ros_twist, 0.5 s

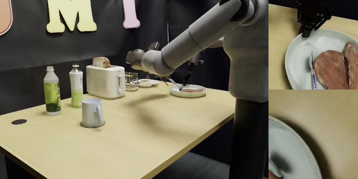R 484 -335 33, 12 40 -91, 58 -77 -27, 5. L 481 -147 108, -10 -89 -44, -97 -1 25, 10. Camera -284 1019 377, 64 -73 -24, -76 -65 -1

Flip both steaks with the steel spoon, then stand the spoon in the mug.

right_twist: {linear: {x: 0.000, y: 0.000, z: 0.000}, angular: {x: 0.00, y: 0.00, z: 0.00}}
right_gripper: {position: 0.000}
left_twist: {linear: {x: -0.004, y: 0.001, z: 0.031}, angular: {x: 0.01, y: 0.05, z: 0.00}}
left_gripper: {position: 0.000}
